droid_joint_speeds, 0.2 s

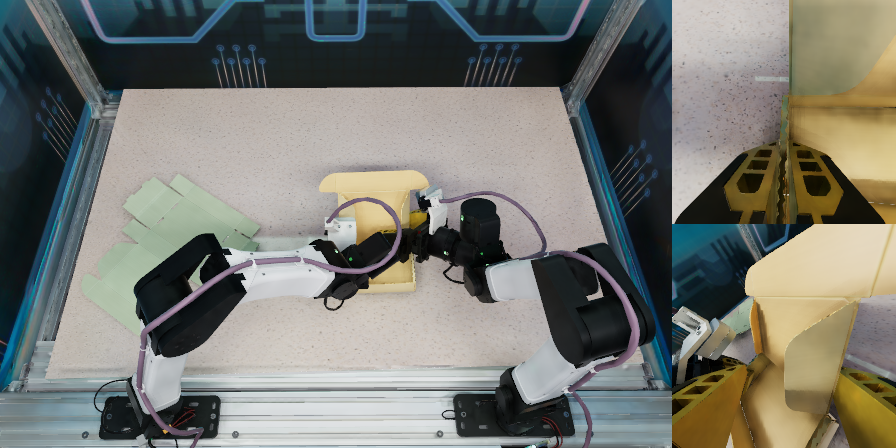R joints 15 92 26 40 -38 9, 331 -112 91, 53 78 -34, 66 -63 -40, 77. L joints -59 113 69 -28 -30 -55, 281 -6 29, 57 2 -82, 2 -100 -1, 7. Camera -163 7 951, 50 -1 -86, -1 -100 0

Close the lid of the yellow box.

[0.01, 0.00, 0.00, -0.01, 0.00, 0.00, 0.18, 0.00, 0.00, 0.00, 0.00, 0.00, 0.00, 0.95]
